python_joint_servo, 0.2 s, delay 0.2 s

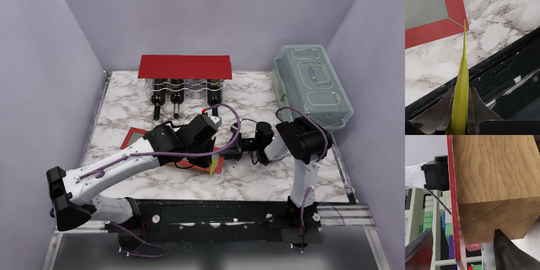R joints 19 119 33 71 -71 76, 242 -42 66, -1 100 -9, -2 -9 -100, 46. L joints -60 78 75 -53 -2 -36, 156 18 204, 31 -47 -83, -45 -84 30, 7. Camera -110 43 852, 49 -1 -87, -1 -100 0
right.servo_j([0.326, 2.084, 0.571, 1.244, -1.239, 1.321])
right.gripper.move(0.046)
left.servo_j([-1.049, 1.365, 1.314, -0.924, -0.029, -0.629])
left.gripper.move(0.007)

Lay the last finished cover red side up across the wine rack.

right.servo_j([0.325, 2.091, 0.572, 1.248, -1.238, 1.331])
right.gripper.move(0.002)
left.gripper.move(0.000)
